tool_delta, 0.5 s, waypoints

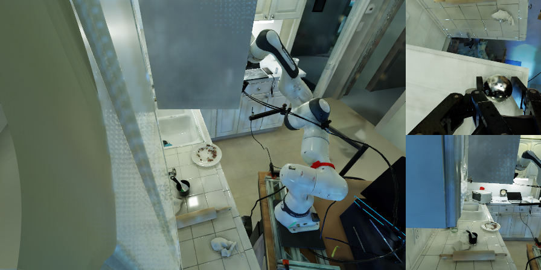R 130 492 772, -23 58 -78, 96 26 -9, 35. Camera 1012, 0 69 72, 100 0 0

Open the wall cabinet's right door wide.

R498501503493500494465
